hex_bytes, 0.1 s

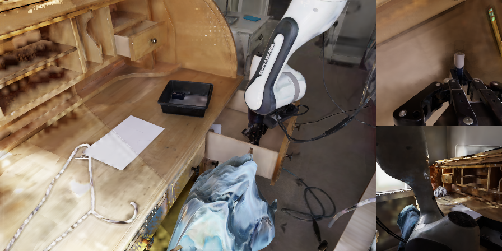R 244 653 753, 4 100 -2, -77 2 -63, 13. Camera 525, 0 60 80, 100 0 0

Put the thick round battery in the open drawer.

8087FE80080480E801FFF
